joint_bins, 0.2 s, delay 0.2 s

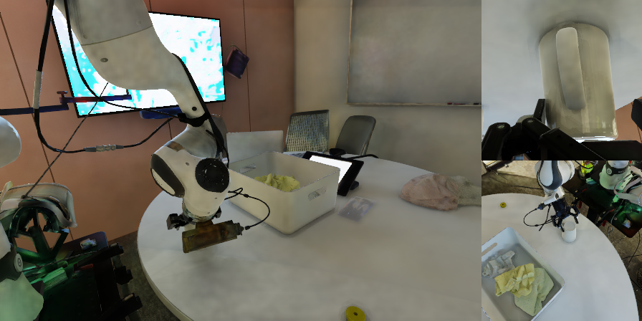R joints -47 28 39 -143 59 146 -147, 426 84 75, 7 71 -70, -99 15 5, 88. Camera 225 -549 473, 50 81 -30, 84 -54 -6

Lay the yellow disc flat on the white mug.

122 113 123 129 123 119 147 255
